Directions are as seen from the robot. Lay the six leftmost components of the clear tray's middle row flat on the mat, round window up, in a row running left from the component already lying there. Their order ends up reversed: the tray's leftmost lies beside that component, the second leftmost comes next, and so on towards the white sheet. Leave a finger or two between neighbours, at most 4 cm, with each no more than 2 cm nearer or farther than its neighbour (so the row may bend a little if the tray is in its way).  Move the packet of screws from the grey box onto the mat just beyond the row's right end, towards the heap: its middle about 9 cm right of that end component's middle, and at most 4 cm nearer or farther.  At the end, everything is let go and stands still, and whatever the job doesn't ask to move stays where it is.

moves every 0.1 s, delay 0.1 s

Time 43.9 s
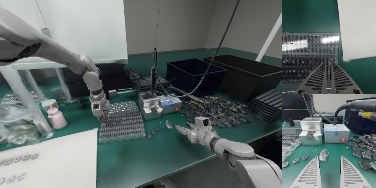C534 R563641373478550584597499525066e568603219 L440645382499600505401500484011e433503320 E500533

L503502500
L503500501
L503500500
L503500500
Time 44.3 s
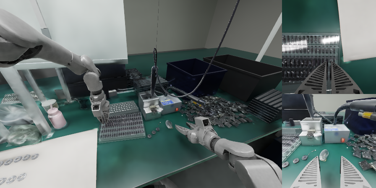C534 R563641373478550584597499525066e568603219 L440645382499600505401500484011e433504320 E500533

L503500500
L503500500
hold
hold
hold
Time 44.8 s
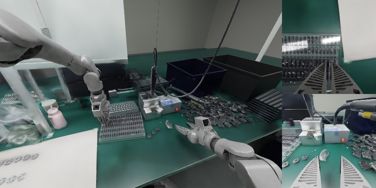C534 R563641373478550584597499525067e568603219 L441646382500600504401501485011e434504320 E500533

hold
L500500502
L501501504
L500502503
L500504499
L500505498
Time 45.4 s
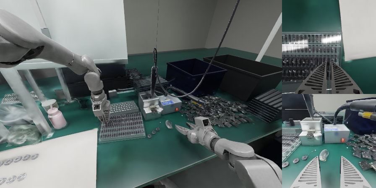C534 R563641373478550584597499525067e568603219 L441646383500600505401501485011e434505321 E500533

L499505499
L499504500
L500504501
L500503501
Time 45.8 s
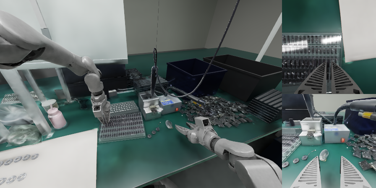C534 R563641373478550584597499525067e568603219 L441647382500600505401500485011e434506321 E500533

L500502501
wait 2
L502501501501500500494
L503501501501500500494
hold
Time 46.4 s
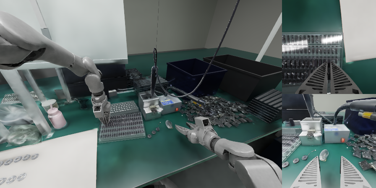C534 R563641373478550584597499525067e568603219 L441648383500600505401501485004e434506321 E500533

hold
hold
hold
L500498500
L500496500
